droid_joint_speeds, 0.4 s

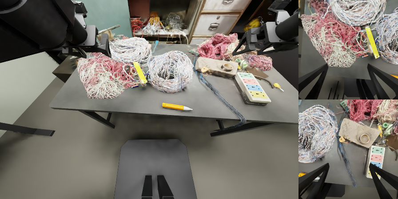R joints -61 67 48 -113 -71 -39 88, 545 -368 203, 42 1 -91, 1 -100 -1, 99. L joints 89 -51 -84 124 76 73 -82, 545 234 205, 42 1 -91, 1 -100 -1, 99. Torso joints 140. Base. Camera 219 27 396, 51 1 -86, -1 -100 -1

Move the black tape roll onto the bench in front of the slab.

[0.00, 0.00, 0.00, 0.03, 0.00, 0.07, -0.01, 0.16, 0.00, 0.00, 0.00, 0.00, 0.00, 0.00, 0.00, 0.01, 0.000, 0.002, 0.000, 0.000]
